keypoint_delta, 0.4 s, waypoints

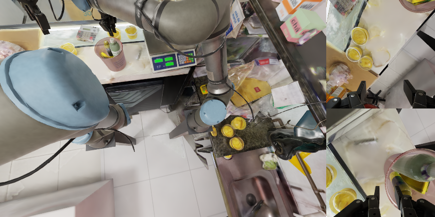R -258 560 650, 1 100 -10, -32 -9 -94, 31. L -486 409 484, -36 93 -3, 67 23 -70, 71. Camera 751, 7 95 31, 100 -8 0

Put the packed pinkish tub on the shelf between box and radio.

R499553494500499496503500505 L500500500497498503503501497
